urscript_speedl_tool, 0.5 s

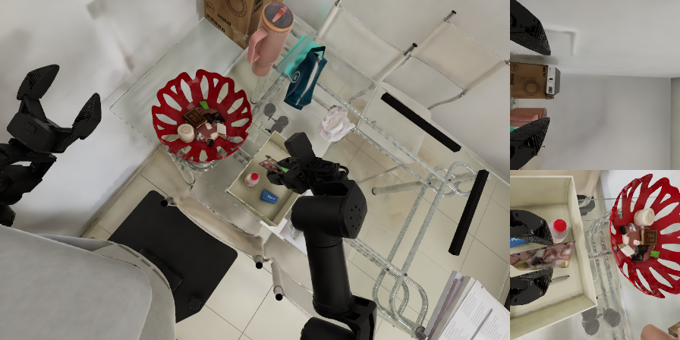R 185 718 153, -31 90 32, 75 2 66, 37. L -270 479 274, 54 -29 79, 82 -3 -57, 92. Camera 855, 16 97 20, 99 -17 0

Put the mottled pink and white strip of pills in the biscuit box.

speedl(in_tool([-0.101, 0.011, 0.175, -0.01, 0.00, 0.01]), a=5) # right
rq_move(255) # right
speedl(in_tool([0.000, 0.000, 0.000, 0.00, 0.00, 0.00]), a=5) # left
rq_move(0) # left
